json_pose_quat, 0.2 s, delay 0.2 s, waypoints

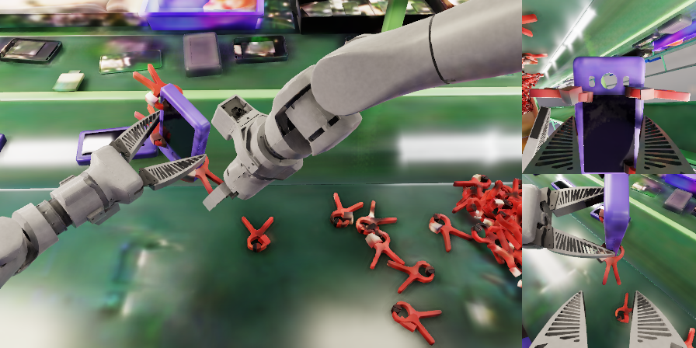R 535 53 205, 37 35 -86, 71 -71 2, 85. L 626 145 248, 71 -70 0, 67 68 30, 109. Camera 28 4 813, 67 -1 -75, -2 -100 0
{"right": {"position": [0.535, 0.053, 0.205], "rotation": [0.092, -0.890, -0.371, -0.248], "gripper": 0.085}, "left": {"position": [0.626, 0.145, 0.248], "rotation": [0.686, 0.366, 0.606, -0.167], "gripper": 0.109}}

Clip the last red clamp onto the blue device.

{"right": {"position": [0.532, 0.043, 0.213], "rotation": [0.083, -0.893, -0.366, -0.248], "gripper": 0.088}, "left": {"rotation": [0.687, 0.368, 0.605, -0.164], "gripper": 0.070}}
